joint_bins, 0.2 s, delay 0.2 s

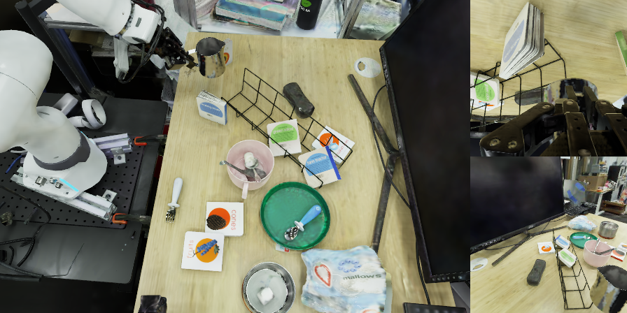R joints -1 -27 73 -158 133 189 -75, 286 268 178, 58 21 -79, -28 96 5, 14. Camera 456 -337 797, -3 46 -89, 100 7 0

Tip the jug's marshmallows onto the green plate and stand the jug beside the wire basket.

163 134 53 131 92 112 133 0
